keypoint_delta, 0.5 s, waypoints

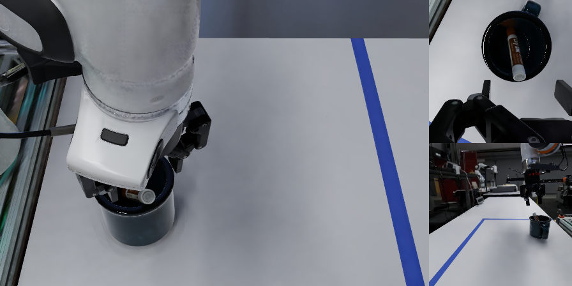R -80 510 365, -10 98 18, 87 0 50, 75. Camera 662, 0 77 63, 100 0 0

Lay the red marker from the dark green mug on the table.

R500545510531499515463500483
